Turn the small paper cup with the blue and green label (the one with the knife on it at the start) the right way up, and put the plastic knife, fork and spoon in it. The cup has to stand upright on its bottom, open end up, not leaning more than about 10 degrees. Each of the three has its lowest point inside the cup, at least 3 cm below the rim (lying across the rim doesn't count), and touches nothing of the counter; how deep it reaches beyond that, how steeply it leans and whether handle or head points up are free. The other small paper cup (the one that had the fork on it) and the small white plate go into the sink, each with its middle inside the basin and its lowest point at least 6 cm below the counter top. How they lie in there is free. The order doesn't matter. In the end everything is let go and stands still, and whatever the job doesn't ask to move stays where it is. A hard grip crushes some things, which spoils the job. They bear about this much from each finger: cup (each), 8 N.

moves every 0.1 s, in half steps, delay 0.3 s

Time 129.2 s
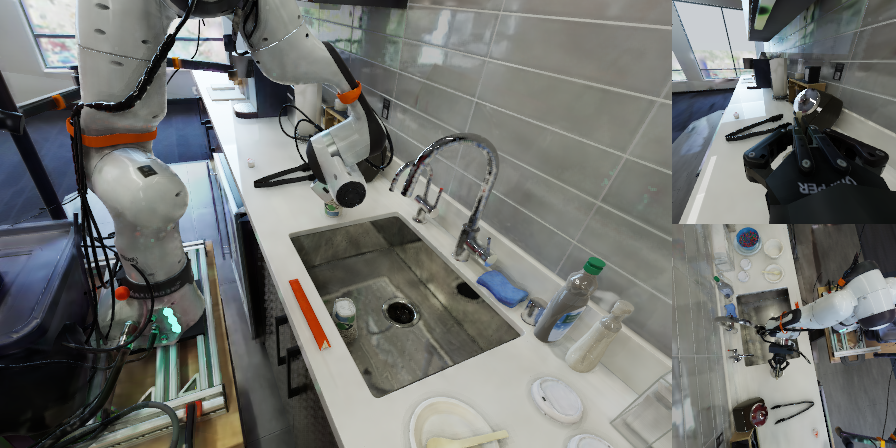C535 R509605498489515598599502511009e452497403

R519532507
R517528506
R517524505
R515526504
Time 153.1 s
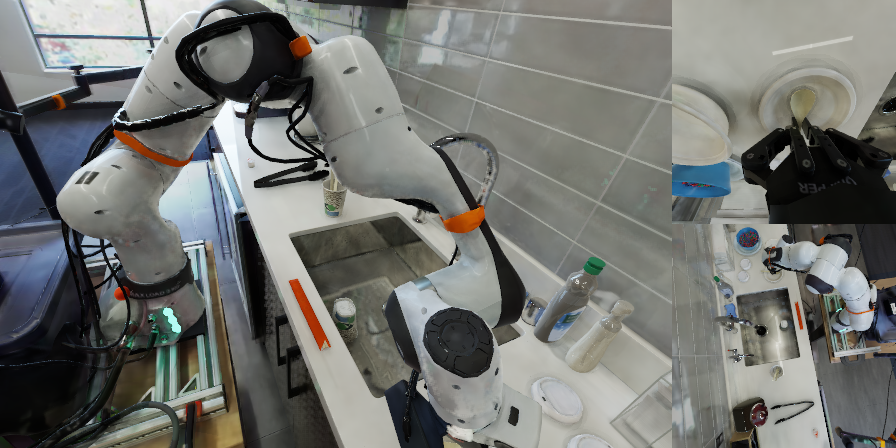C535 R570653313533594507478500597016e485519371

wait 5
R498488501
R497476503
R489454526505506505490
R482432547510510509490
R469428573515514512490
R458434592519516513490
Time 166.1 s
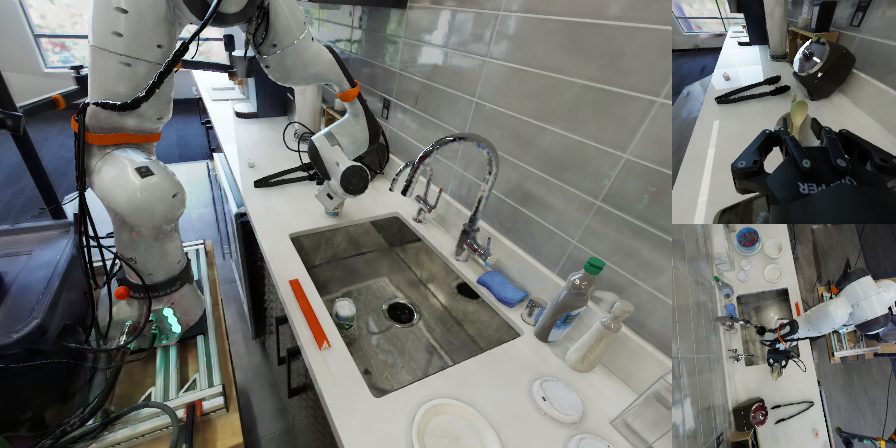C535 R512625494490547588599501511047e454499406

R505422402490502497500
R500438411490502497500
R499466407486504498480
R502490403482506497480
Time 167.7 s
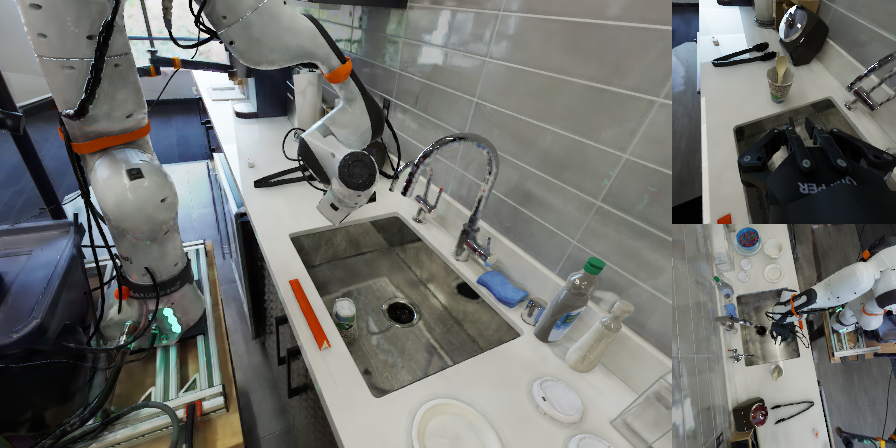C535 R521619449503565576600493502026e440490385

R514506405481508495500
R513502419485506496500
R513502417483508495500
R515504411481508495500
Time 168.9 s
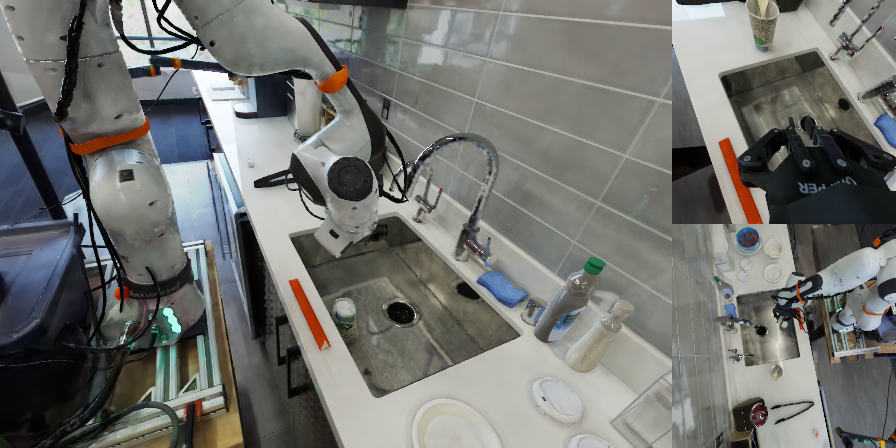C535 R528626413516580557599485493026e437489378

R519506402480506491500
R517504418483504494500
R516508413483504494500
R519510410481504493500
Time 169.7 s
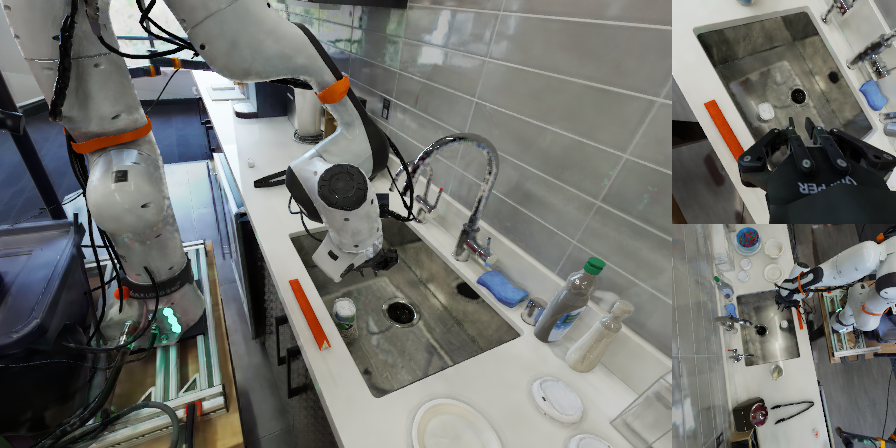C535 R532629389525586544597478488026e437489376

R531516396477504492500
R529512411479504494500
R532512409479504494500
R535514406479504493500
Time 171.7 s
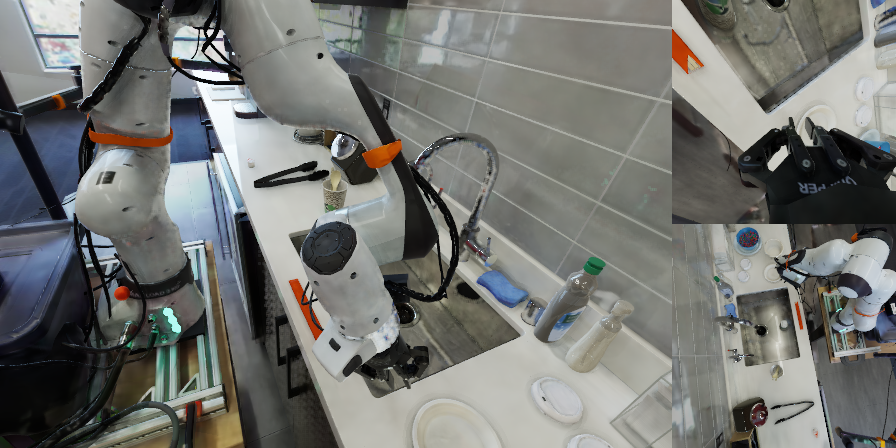C535 R542640331540591505591461485026e460497378

R523500450486502498500
R522498456486502498500
R521496458486500498500
R521494460488500497500
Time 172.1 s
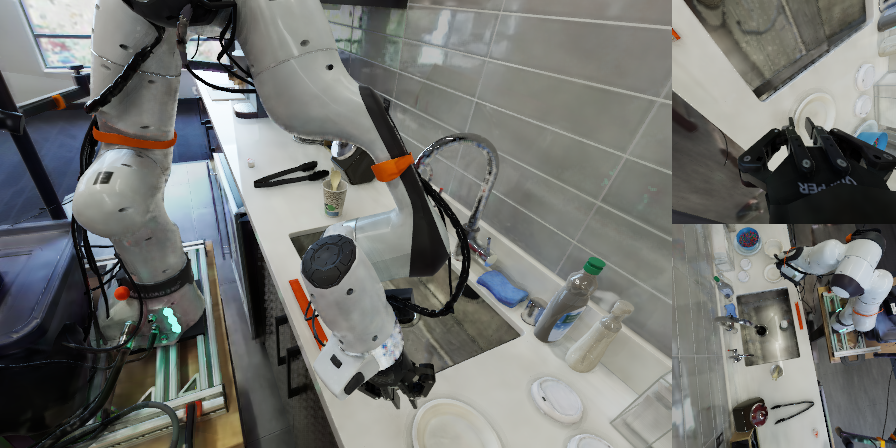C535 R544641324542591500590459485026e465500378

R521494460488500497500
R520494464488500497500
R518494472490500497500
R516492477492500500500
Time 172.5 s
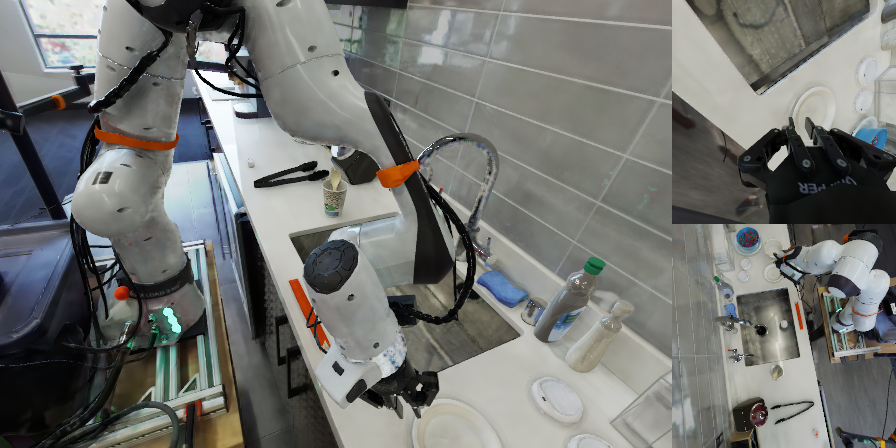C535 R545642321542591498589458485026e467501378

R516492479492500500500
R515490481492500500500
R515490481492500500500
R512492485494500500500
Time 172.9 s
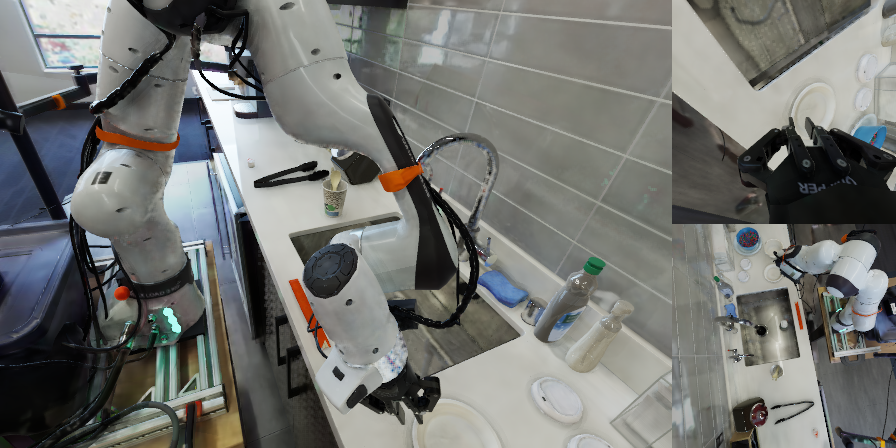C535 R545642319543590496589457485026e468502378

R509496490
R503500495
hold
hold
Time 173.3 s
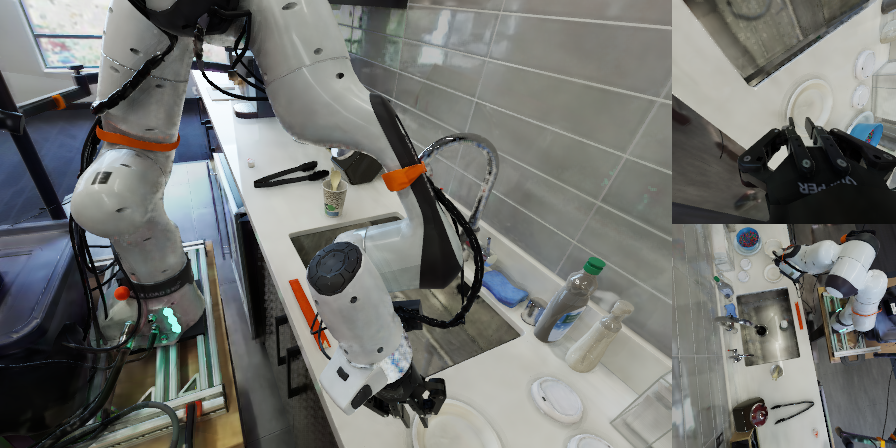C535 R547641317543590494589456486026e468502378

hold
hold
hold
hold
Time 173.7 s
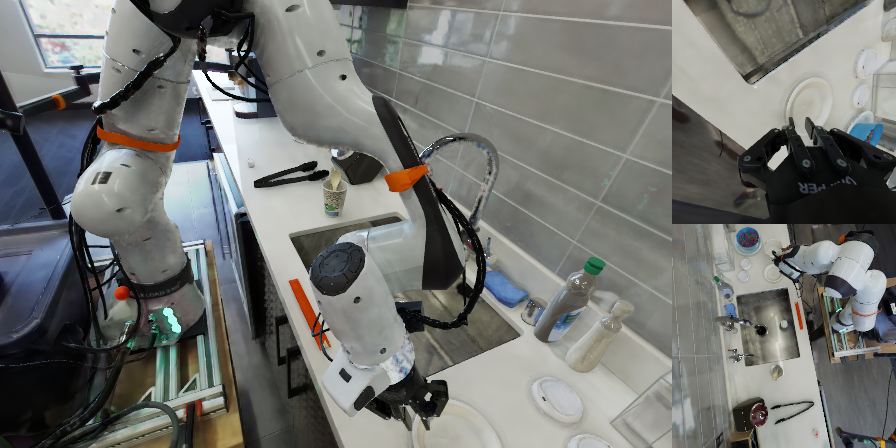C535 R547642316543590493589456487026e469503378

hold
hold
hold
hold
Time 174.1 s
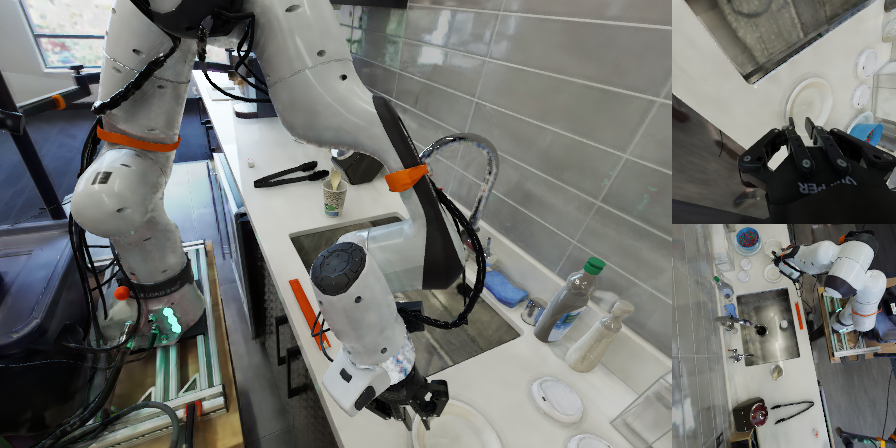C535 R547642316543590493589457487026e469503378

hold
hold
hold
R497500503
R497500503
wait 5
R499508502
R498518501
R499534502
R501548502
R506554502
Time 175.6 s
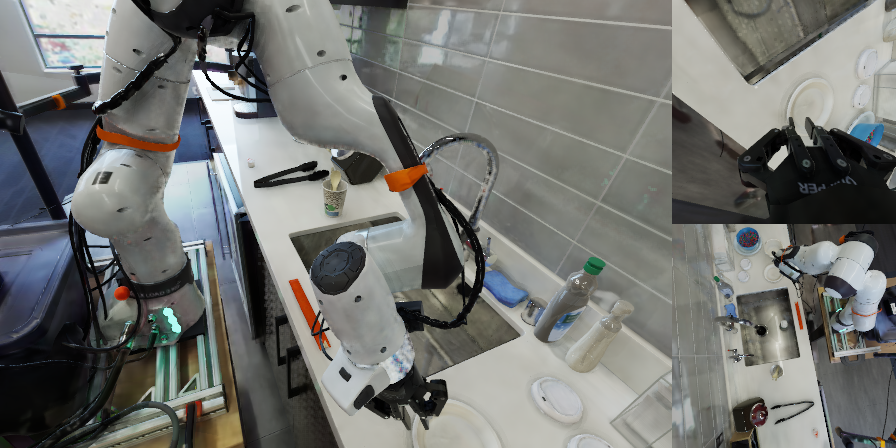C535 R547642317542590493589457486026e469503378

R512550501
R519544499
R524536496
R526534496502496494500
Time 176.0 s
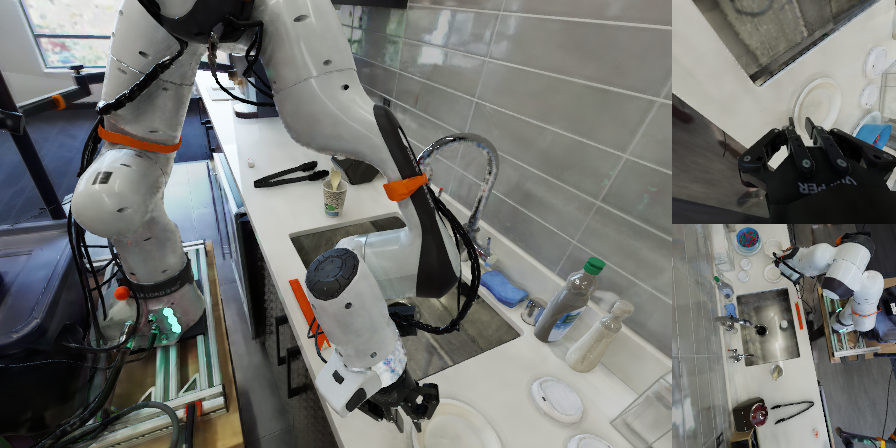C535 R545646317541591493590458486026e471504379

R524528496502498494500
R526526494502498494500
R531524493502498494500
R530520495502498494500
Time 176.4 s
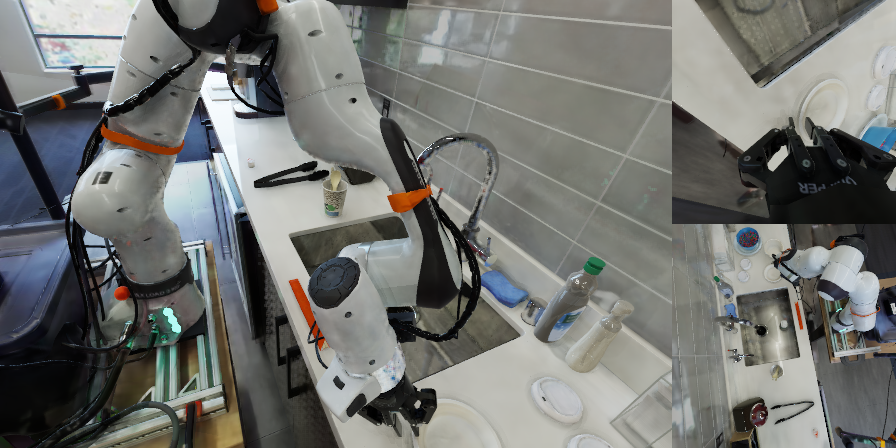C535 R545650317541591492590458486026e475507380

R528518495502498494500
R526518496503498495500
R522516495503498495500
R519514497503498495500
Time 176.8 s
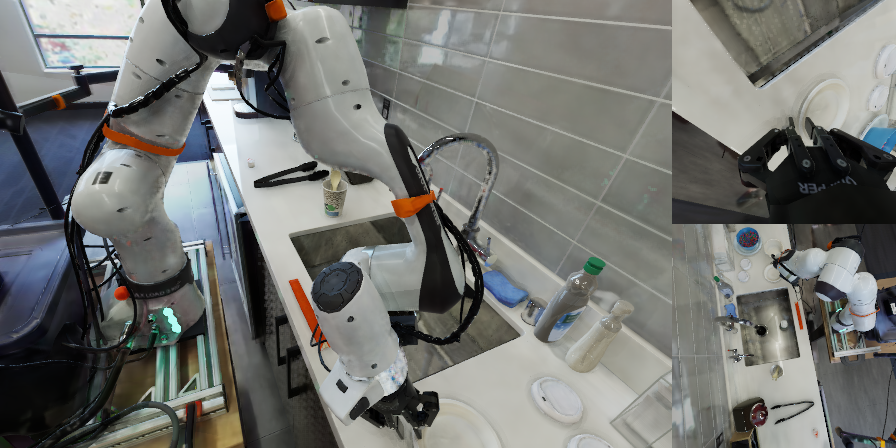C535 R546652317541591492590458486026e477509380

R519514497
R519512497503498495500
R517512496503498495474
R514512495501498496474
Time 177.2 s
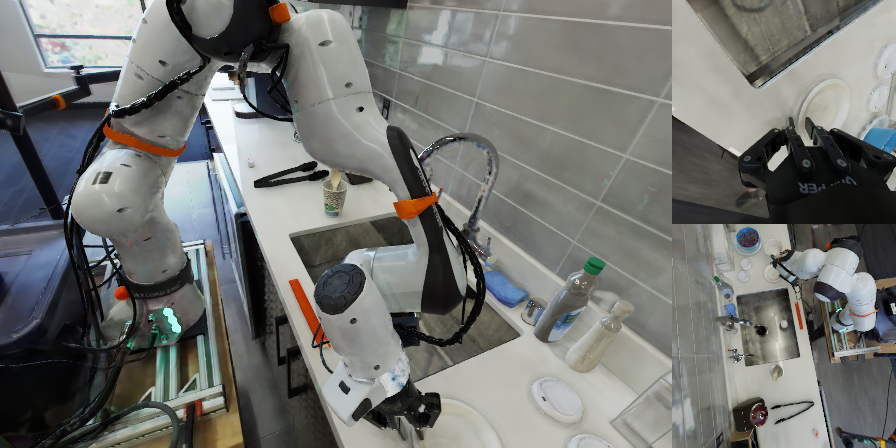C535 R547652317541591492590458486026e477510380

R510508494501498498477
R507506498500498500486
R501504502500500500491
R497504503499500502491
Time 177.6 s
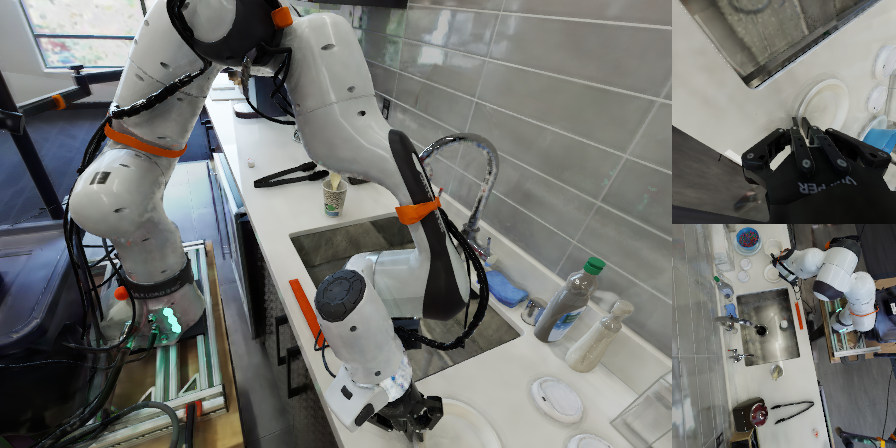C535 R549653317543590493589456486012e478510379

R495504505499500502491
R495504505
R495504505
R495504505
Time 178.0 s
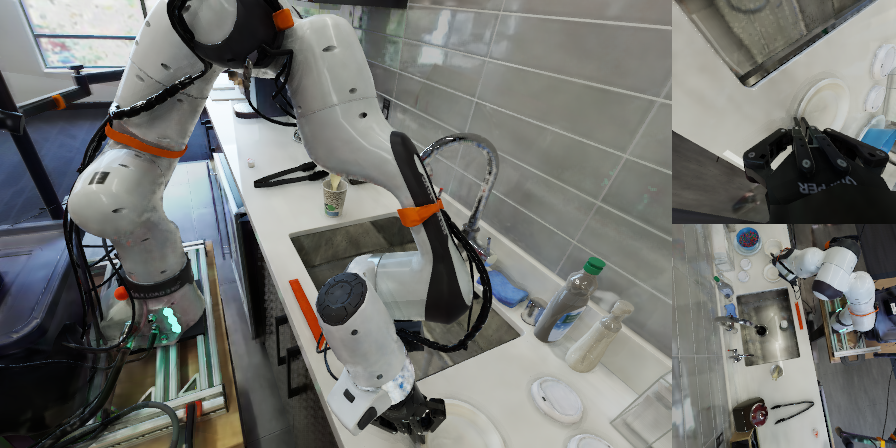C535 R550653316544590493589456487010e478511379

R495504503
R495504503
R495504503
R495504505
R495504503
R495504503
R495504503
R495504503
R495504503
R495492505
R495478505
R495442505
R495406505
R498380522500506500491
R499366543501510498491
R497390574503514497491
R496420596503518497491
R493448606502520499491
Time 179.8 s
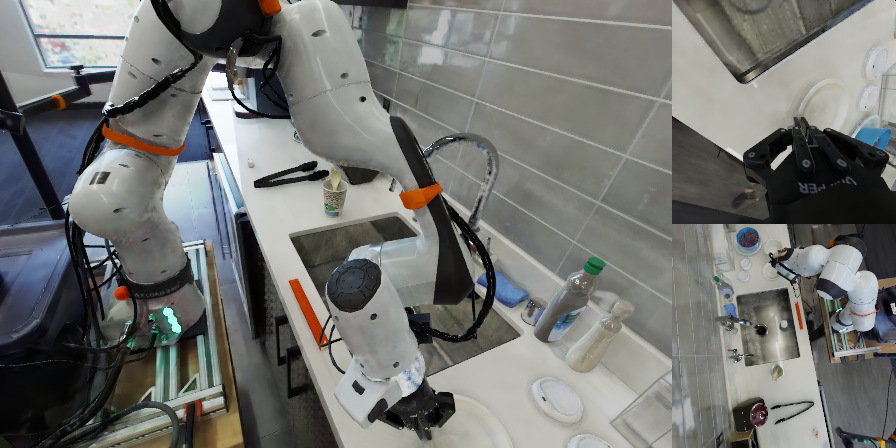C535 R552646316542591493590458488010e474507379

R488468578500516500491
R491476574500516500491
R496480573500518500491
R501478583501520498491
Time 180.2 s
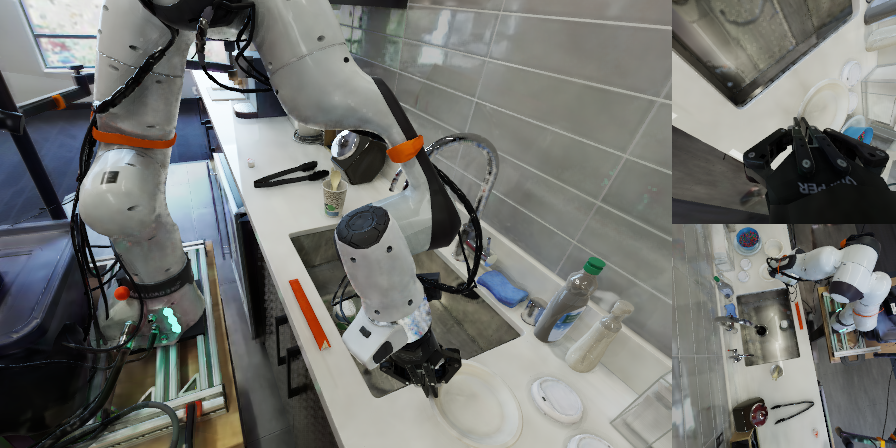C535 R554636329542590491588457481010e465500383

R500478570499516498491
R502478573499516498491
R502478573499518498491
R504480580499520498491
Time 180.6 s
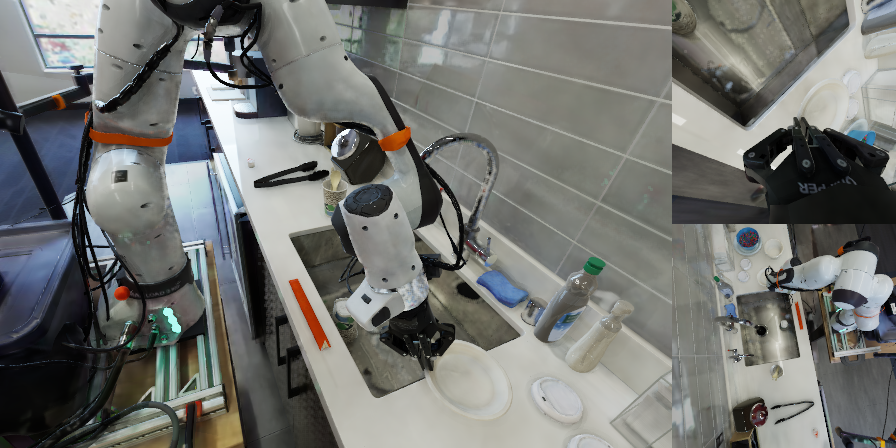C535 R555636341540591488587458474009e464500388

R504484565499518498491
R505488567497518497491
R508490566497520497491
R510490575496520499491
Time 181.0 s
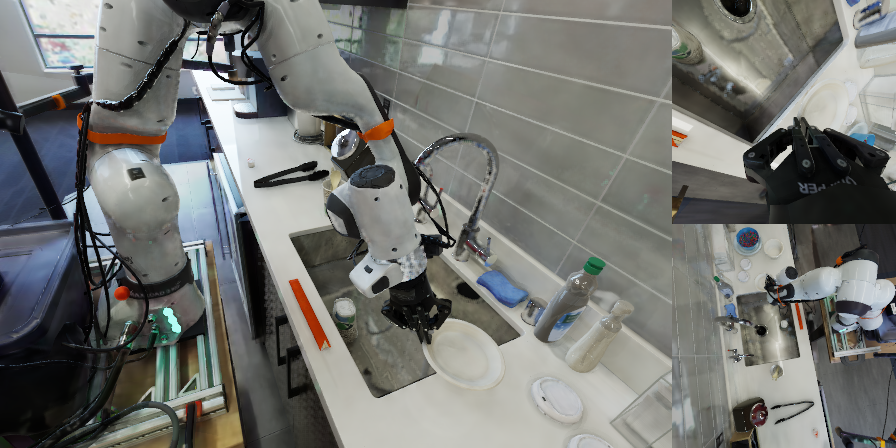C535 R557634353539591486585458468009e461500396

R508492564498518499491
R510494567498518499491
R514494568498520499491
R520494575498520499491
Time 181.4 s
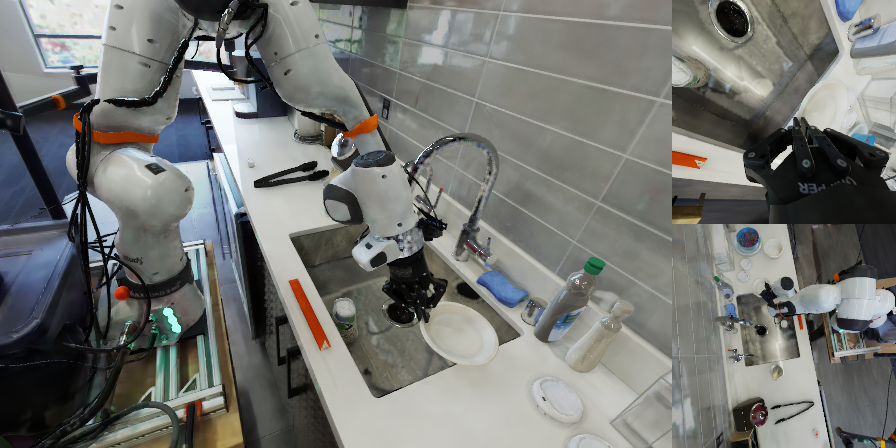C535 R559634365539590482582457462009e458502408

R520490559498516499491
R520508557496518499491
R519524554498520499491
R520534557499522498491e494562571
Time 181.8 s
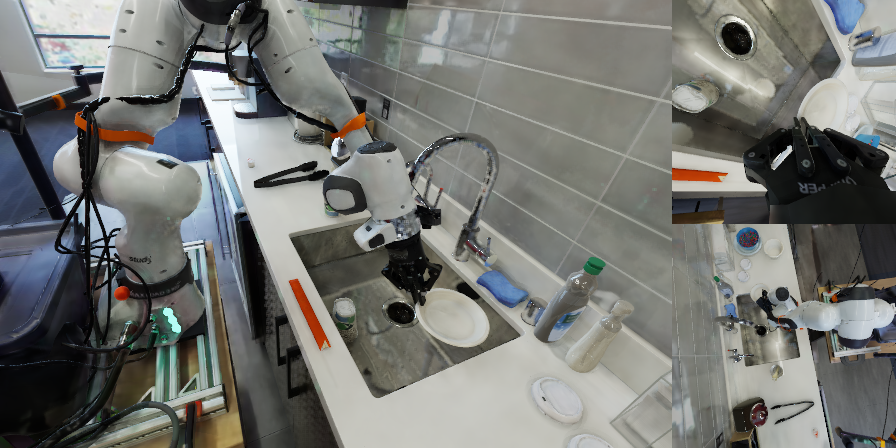C535 R560635377537591480579458456009e455507421

R520552551499520498491
R518568542499518498491
R516580533499516498491
R516560517501514496491
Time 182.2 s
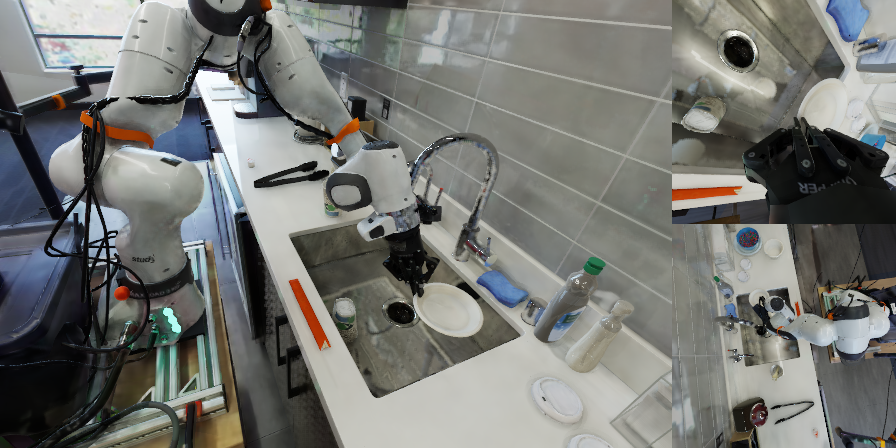C535 R561640386535590476575457450009e453515431

R521562507501510496491
R522562502502508494491
R524570502502506492491
R524554502502504492491
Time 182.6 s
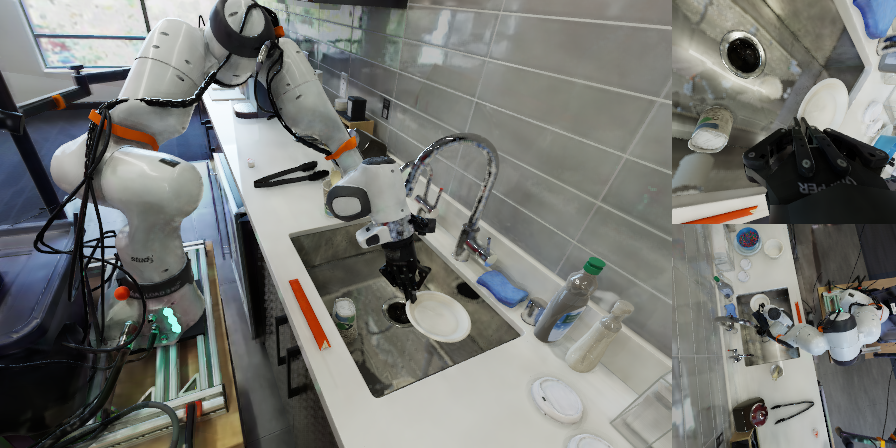C535 R561652391532591473573458447009e457525438

R524558502502502492491e554532483
R526560505502500492491e555536479
R526568505502500492491
R526550505502500492491
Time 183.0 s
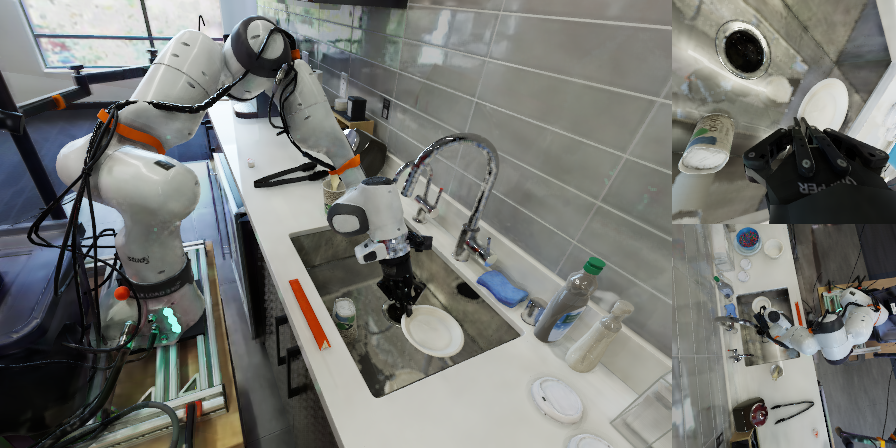C535 R560665391531591472572458444009e463532438

R526554503500500492491
R528554505500498492492
R528544505500498492492
R528540503500500492492
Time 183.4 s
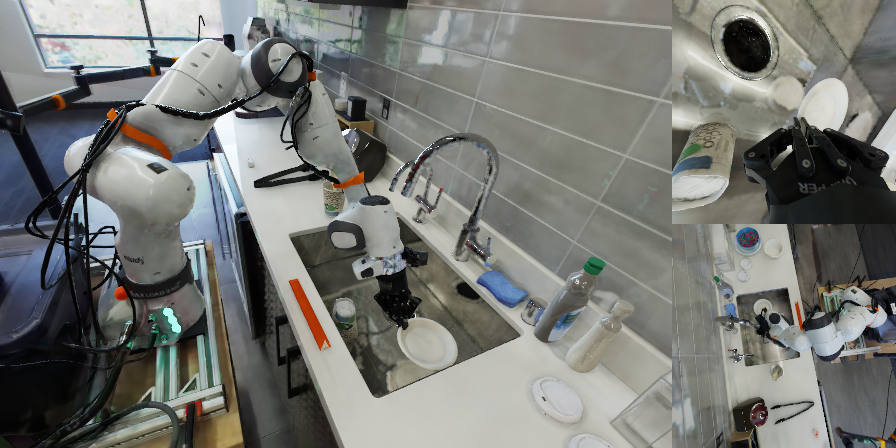C535 R560677391531591472572459444009e471539436

R530532504500500492492
R530518504500500492492
R530512506500498492492
R528508505500498492492
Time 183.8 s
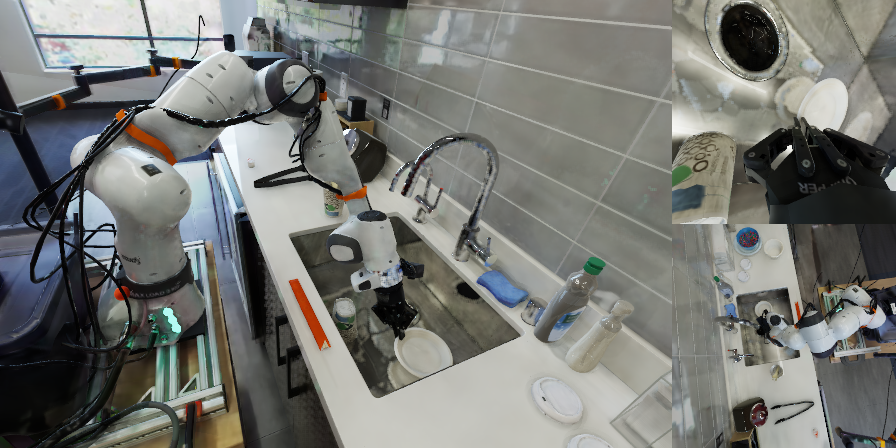C535 R560687391531591472572459444009e477546434

R528504505500498492492
R528498505500500492492
R528496503500500492492
R526496505500500492492e514504487
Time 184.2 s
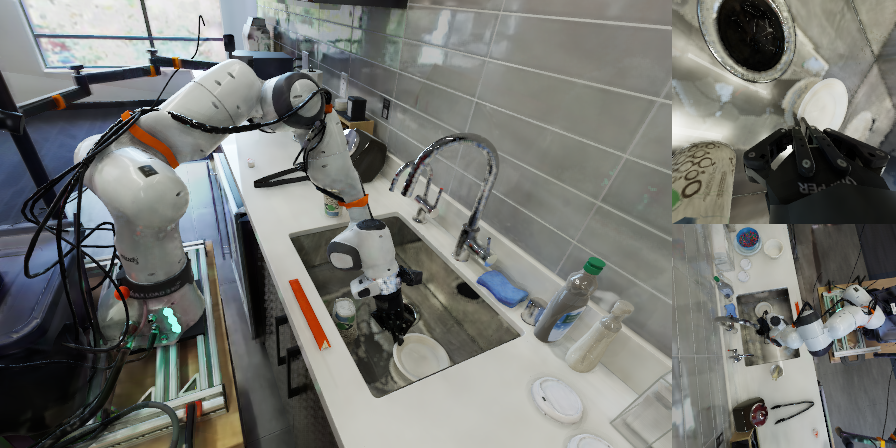C535 R560693391531591472572459444009e480550433

R526496505500500492492
R526492505500498492492
R524490504500498494492
R522492504
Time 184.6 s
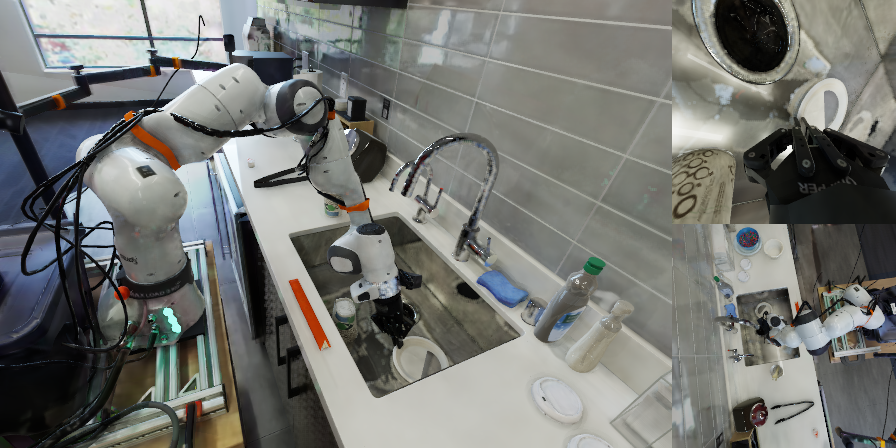C535 R560696391531591472571458444009e481552432

R521492506501498496520
R519492505501498496520
R519490505501498496519
R522486504499498496511
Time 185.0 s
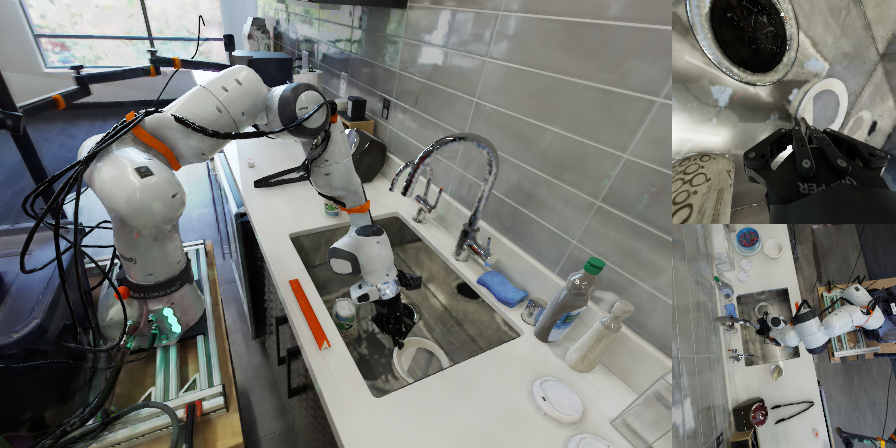C535 R561697391532590472571457443009e482553431

R524482504499496496500
R521482506
R519482505
R516484502
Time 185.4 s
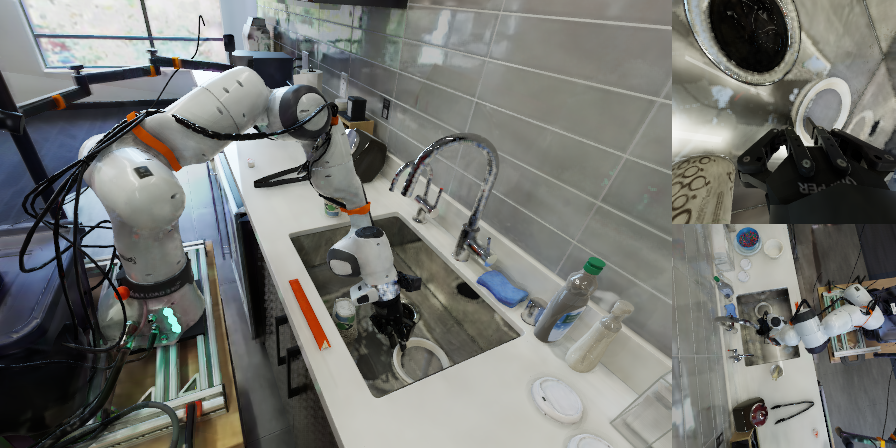C535 R561698391532591472570458443029e483554431

R509486498
R505488497
R501492498
R498494499
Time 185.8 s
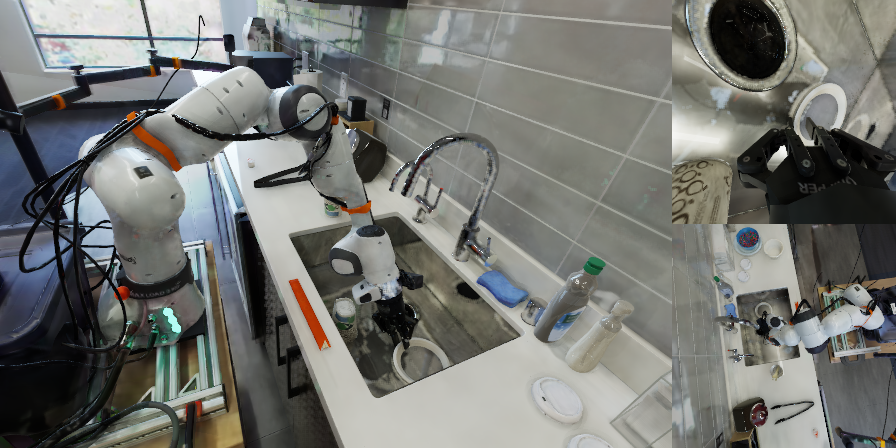C535 R563697392534590473571457444029e483554430

R496496501
R496496501
R494498500
R494498500
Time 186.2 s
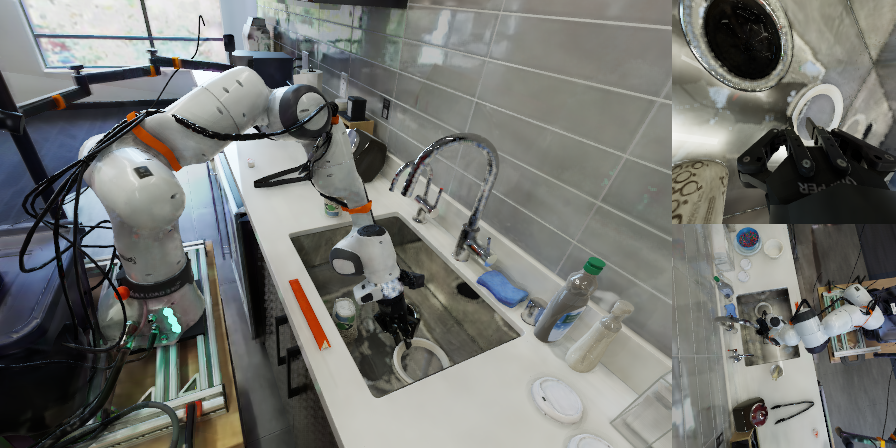C535 R564696391534590472571456445029e483554430

R494500500
R494500500
R496500501
hold
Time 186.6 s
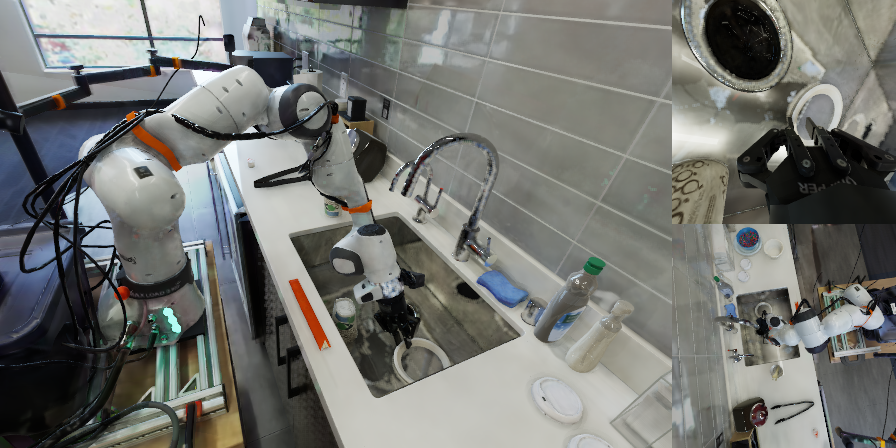C535 R564696391534590472571456445029e483553430

hold
hold
hold
hold
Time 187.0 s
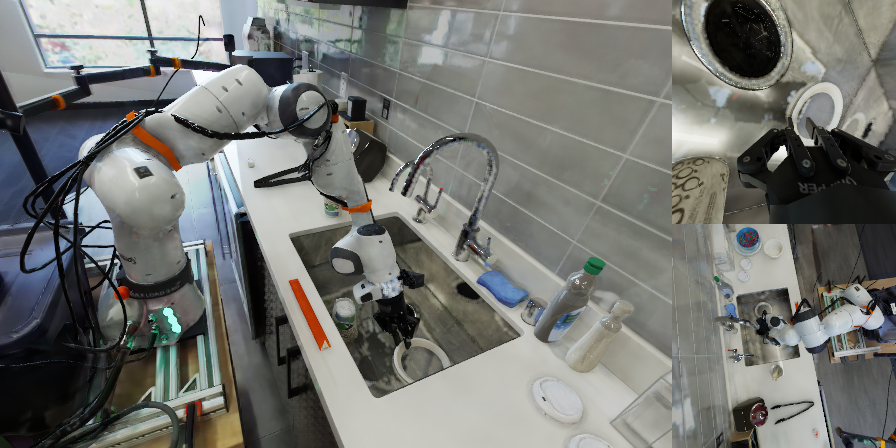C535 R563696391534590472571456445029e483552430

hold
R497492505
R494482507
R487456511
R479432515
R481398511
R480374505
R484356498
R486346490
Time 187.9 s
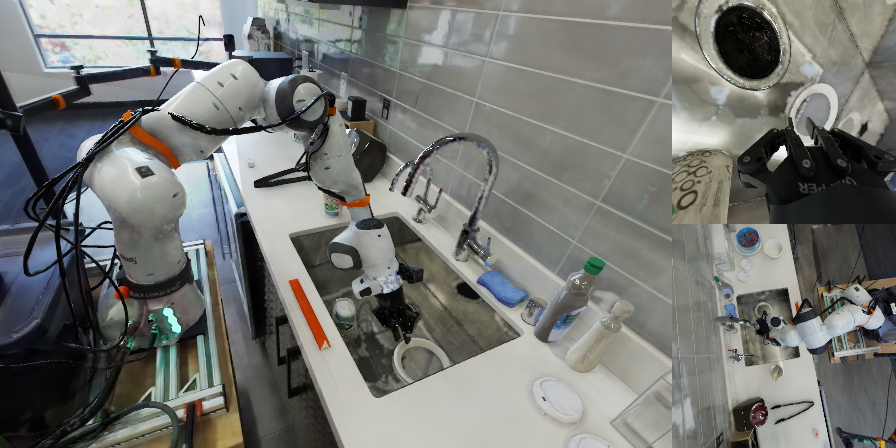C535 R563690392535589472571455445029e480548432

R487342486503504503500
R487342486503504503500
R489342487503504503500
R493344488505504503500
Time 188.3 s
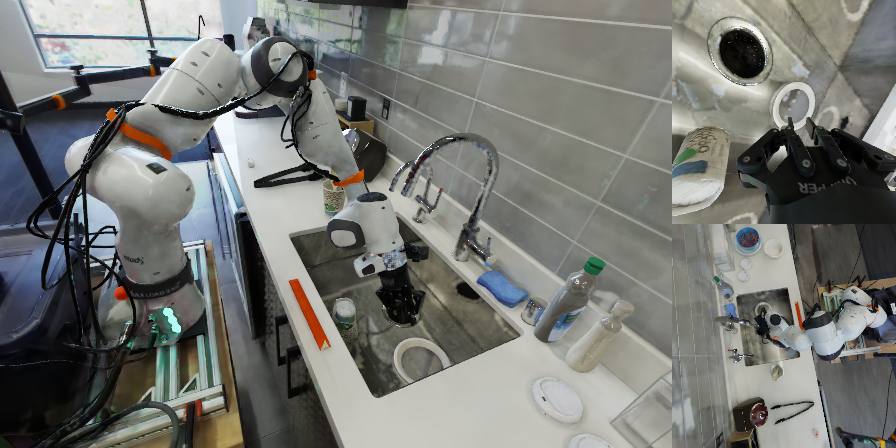C535 R563670392536589471571454446029e469535436

R498348485506502502540
R503354482506502502540
R504382486504502499540
R505408495504502499540
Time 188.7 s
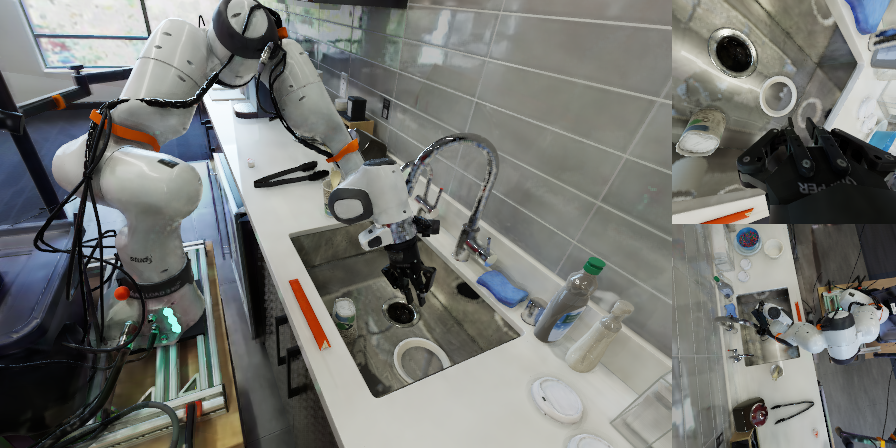C535 R563647388535589471571455446030e456523436

R507442506504500499539
R509464513502500499531
R512476516503500497522
R514478516501500496514
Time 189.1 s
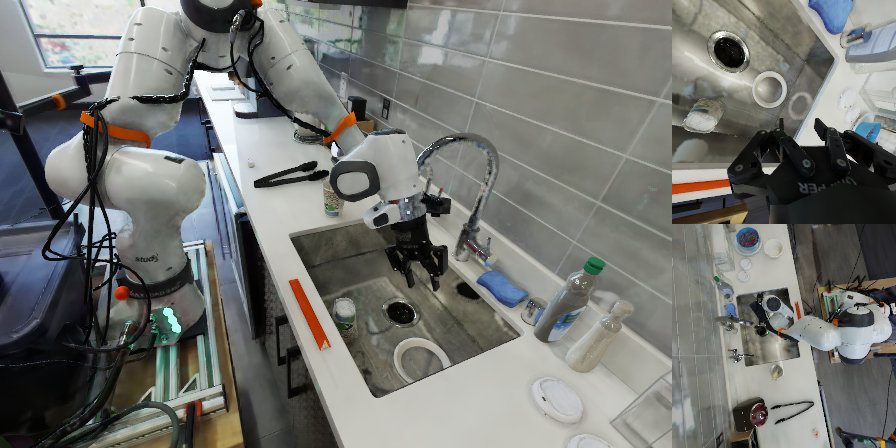C535 R563632383533590472571456445062e449515434

R514476518501500496505
R516476519
R516478517
R513484512
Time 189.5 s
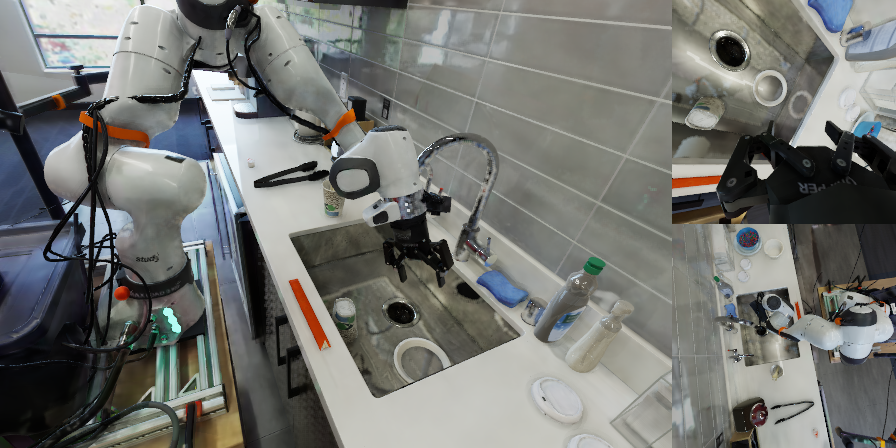C535 R562631383533590472571457444089e447514433

R511490505
R506496500
R505500497
R503502497
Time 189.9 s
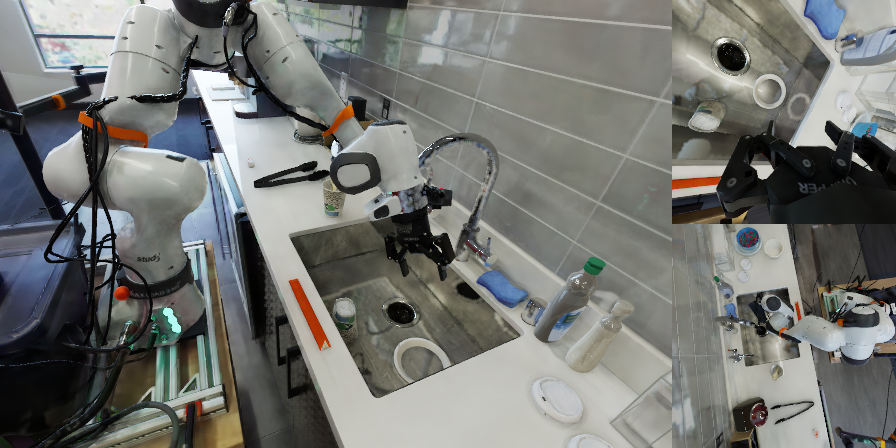C535 R563628385534590473570456444089e446514434

R503502497
R501502496
R501502496
R501502496
R501502496
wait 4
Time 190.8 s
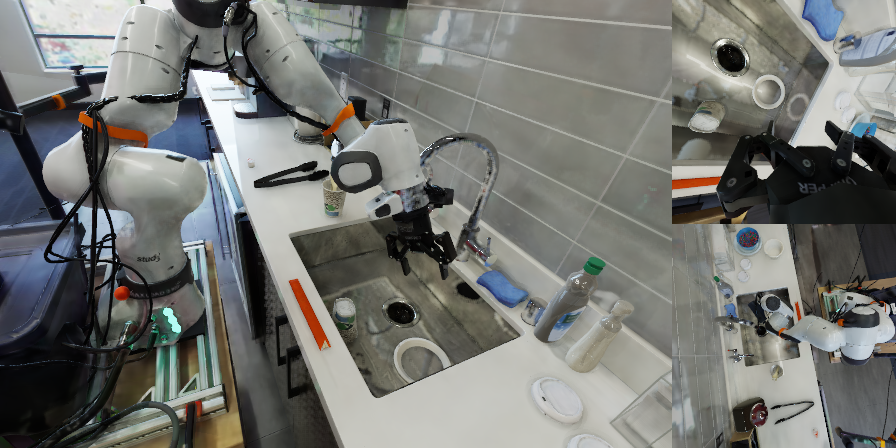C535 R564627385534590473570456444089e446514434

hold
hold
hold
hold
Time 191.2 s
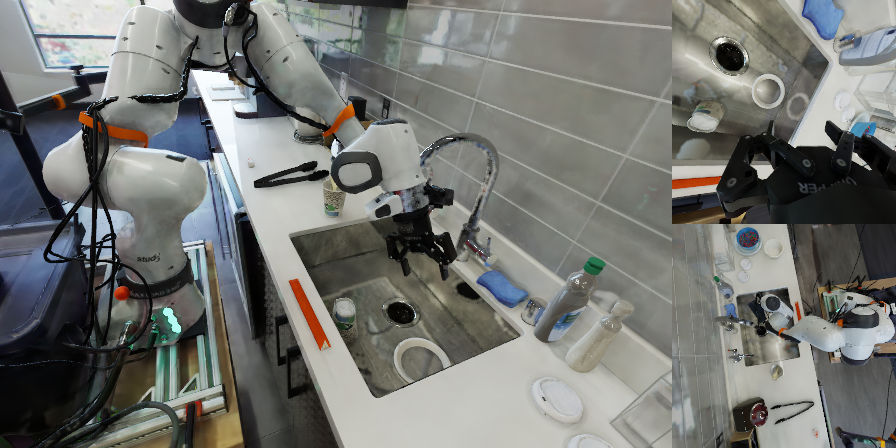C535 R564628385534590472570456444089e446514434

hold
hold
hold
hold
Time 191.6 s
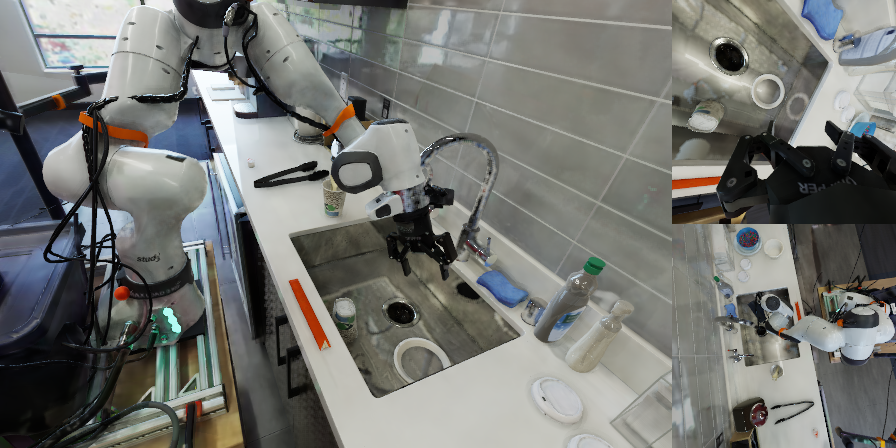C535 R564627385534590472570456444089e446514434

hold
hold
hold
hold
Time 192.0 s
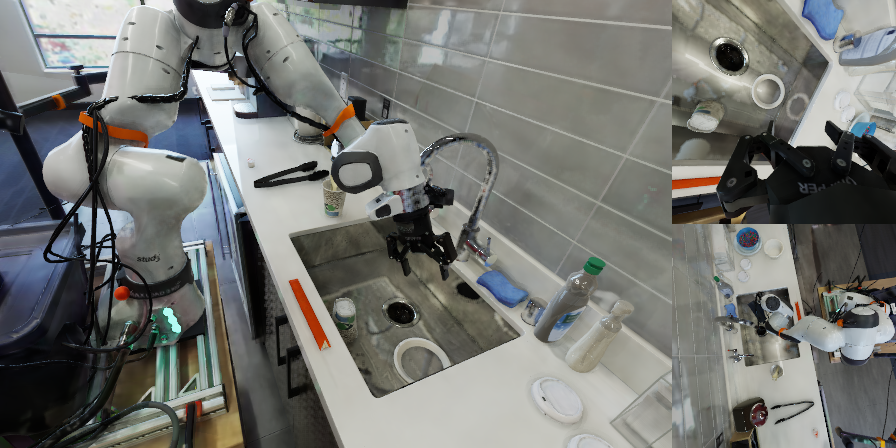C535 R564628385534590472570456444089e446514434

hold
hold
hold
hold
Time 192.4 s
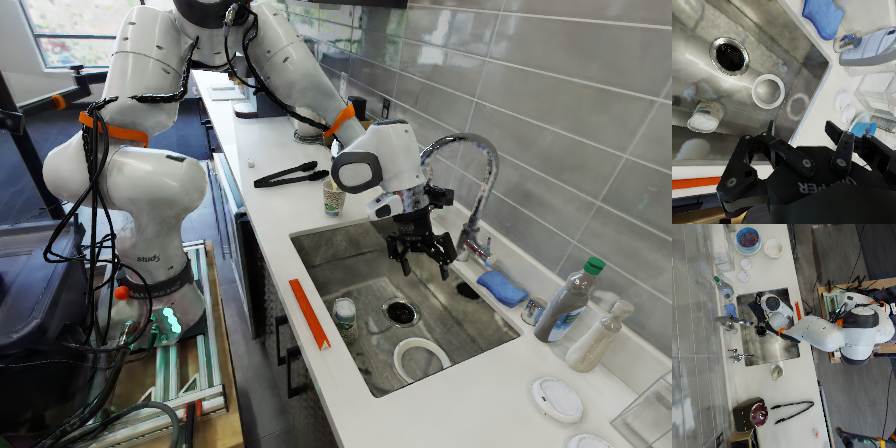C535 R564628385534590472570456444089e446514434

done
